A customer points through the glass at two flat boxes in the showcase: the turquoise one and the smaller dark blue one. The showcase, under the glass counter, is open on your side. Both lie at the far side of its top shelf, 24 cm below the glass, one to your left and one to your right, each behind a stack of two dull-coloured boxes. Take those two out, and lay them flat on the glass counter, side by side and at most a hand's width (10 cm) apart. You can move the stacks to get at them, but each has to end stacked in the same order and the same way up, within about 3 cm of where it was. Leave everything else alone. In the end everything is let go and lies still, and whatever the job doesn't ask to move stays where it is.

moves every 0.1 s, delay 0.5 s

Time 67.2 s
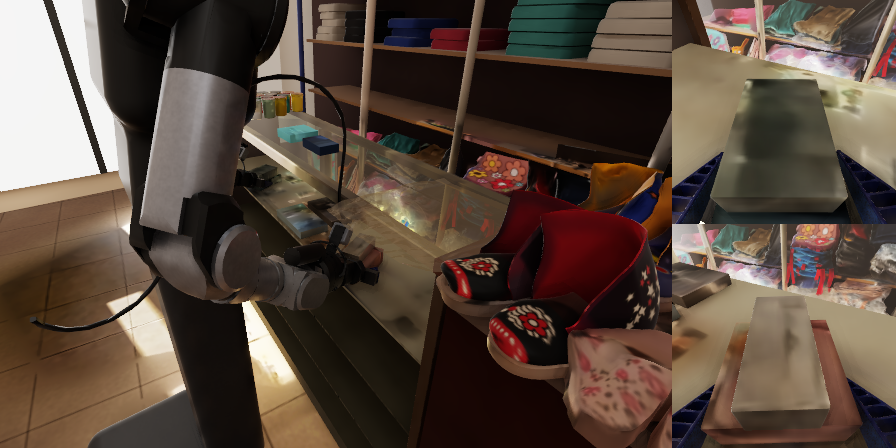C529 R514637442545534583588500452096e459562343 L429637579551534579584500446090e380557485

R500496499 L500495500
R500491499 L500490500
R500491500 L500491501
R501494501 L500496500
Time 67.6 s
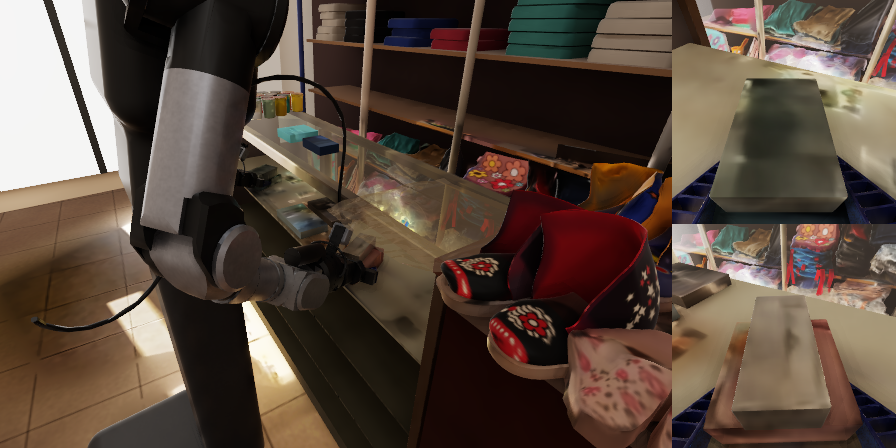C529 R514637442545534583588500452096e459562343 L429637579550534579584500446086e380557485

R501498500
R501498501
R501498501
R501497501
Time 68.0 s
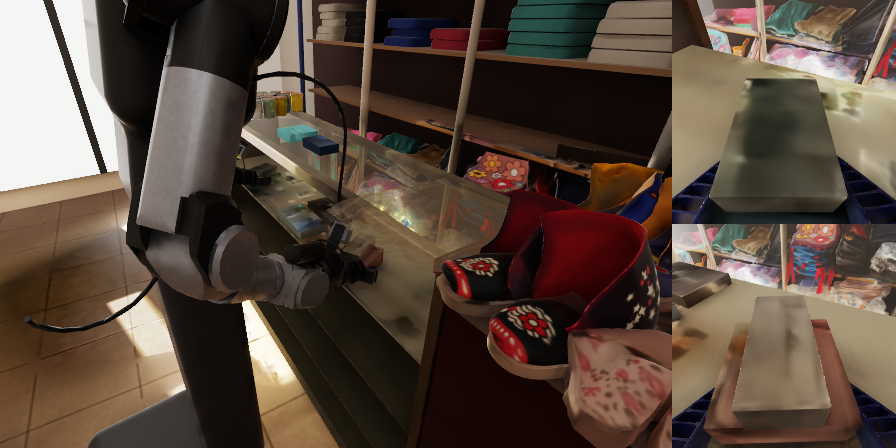C529 R514635442545534583588500452096e458562342 L429634579550534580585500447086e378557484

R501497501
hold
hold
hold
R501500496 L503500495500502500490
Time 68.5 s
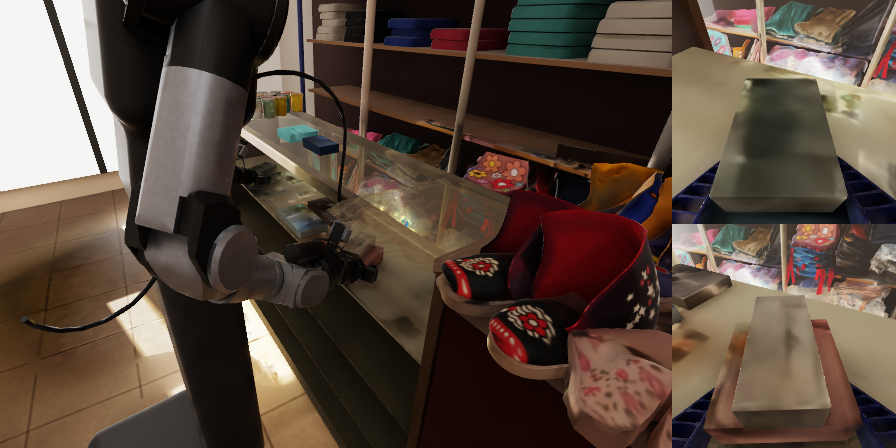C529 R514635442545534583588500452096e458561341 L428634579550534580585500447086e378557483

R503500493500501500490 L506500489500503500490
R504501491 L507500487500504501490
R504500492500502501490 L508500486500503500490
R505500492 L508500486500503500490
R504500492 L508500486500503500490
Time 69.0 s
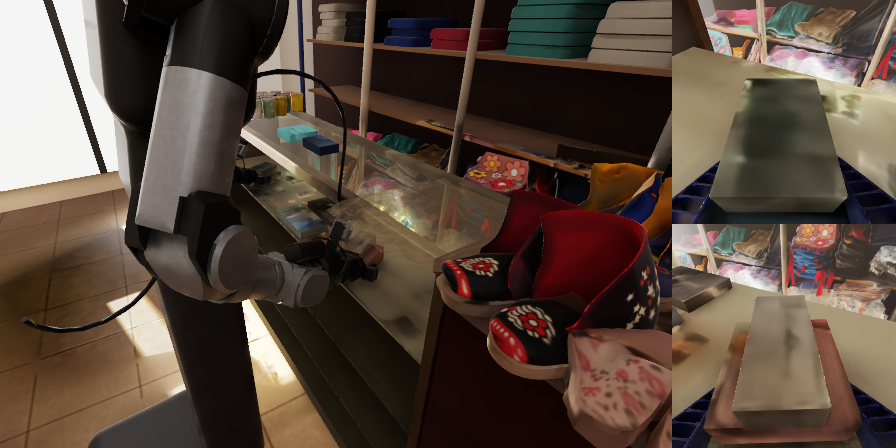C529 R514634442545534583588500452096e458561341 L429634579551534579584500446086e377557483

R504500491500501500490 L507500487500504500490
R504500492 L507501486500504500490
R504500492500502500490 L507500487501504500490
R505500491 L507499487501504500490
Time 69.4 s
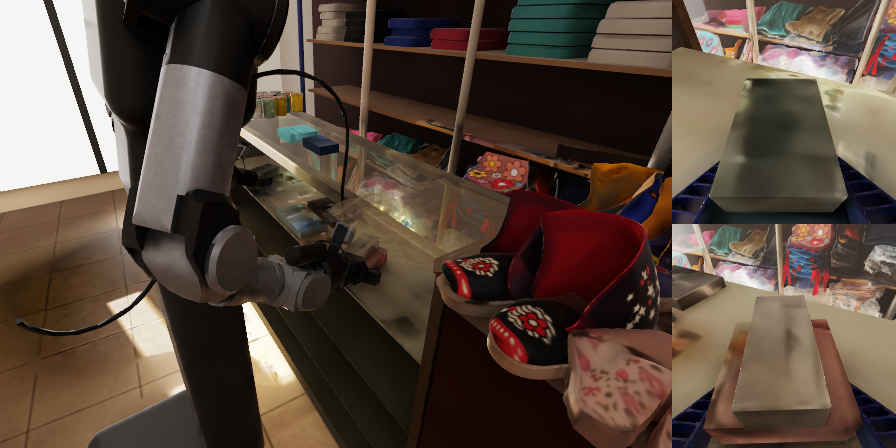C529 R516635438546534582587500451096e458560339 L432634573554534577582500442086e375557480

R504500492500502500490 L508501485500504500490
R504500492 L508500485500504500490
R504500492500502500490 L508500486500504500490
R505500491 L508500486500504500490
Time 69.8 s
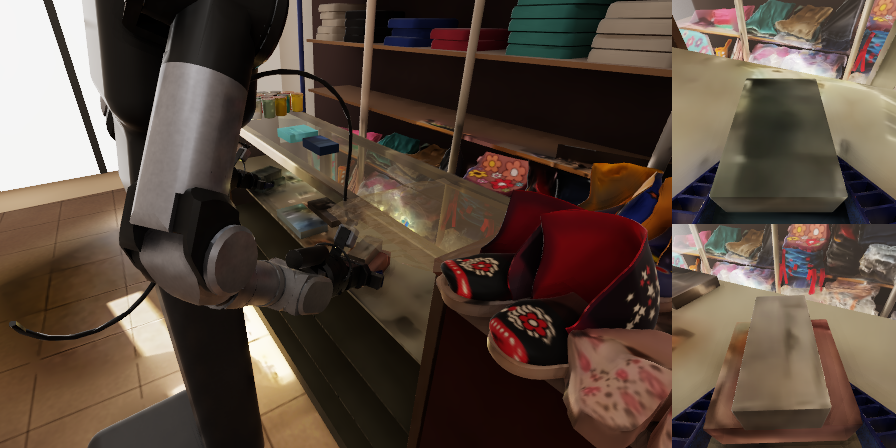C529 R518635434548534581586500449096e459560337 L435634568558534574579501438086e373557478

R504500492500502501490 L508500486500505500490
R504500492 L508500486500505500490
R504500492500502500490 L507500487500504500490
R505500491500503500490 L507499486500505500490
